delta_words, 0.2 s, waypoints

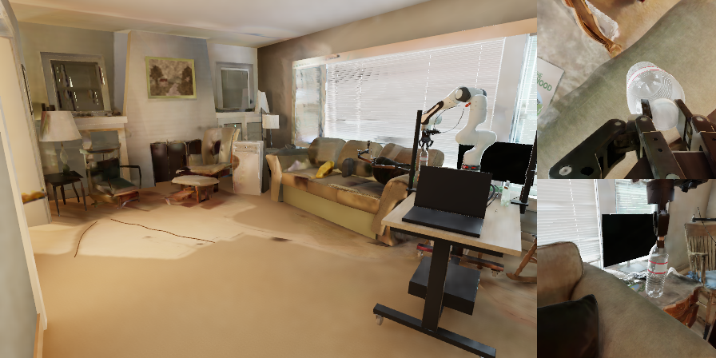R 1404 397 2813, -1 100 -8, -99 0 14, 27. Camera 770, 0 23 97, 100 0 0

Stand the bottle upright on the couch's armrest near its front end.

R left 54 down 12 away 25 tipnear 2 ccw 6 tipleft 1 close 27
